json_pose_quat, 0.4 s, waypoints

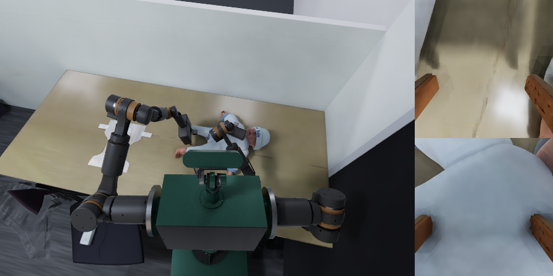R 471 -126 101, 39 -18 -90, -43 -90 0, 72. L 476 119 31, 1 -21 -98, -100 -7 1, 64. Camera -148 8 1141, 49 1 -87, 1 -100 0
{"right": {"position": [0.471, -0.126, 0.101], "rotation": [0.046, 0.952, -0.214, 0.215], "gripper": 0.072}, "left": {"position": [0.476, 0.119, 0.031], "rotation": [0.074, 0.729, -0.676, 0.075], "gripper": 0.064}}

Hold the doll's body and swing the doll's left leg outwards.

{"left": {"position": [0.498, 0.121, 0.031], "gripper": 0.072}}
